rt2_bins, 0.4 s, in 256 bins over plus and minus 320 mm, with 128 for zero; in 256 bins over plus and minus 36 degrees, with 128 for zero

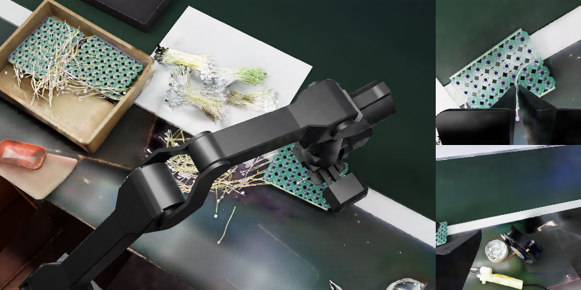R 354 -232 284, 78 -1 -63, -1 -100 1, 86. L 458 75 61, 9 -4 -100, -29 -96 1, 1. Camera 76 -55 975, 30 28 -91, 69 -73 0

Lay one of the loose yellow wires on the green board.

0 128 128 128 128 128 128 0 128 128 125 128 128 128 255
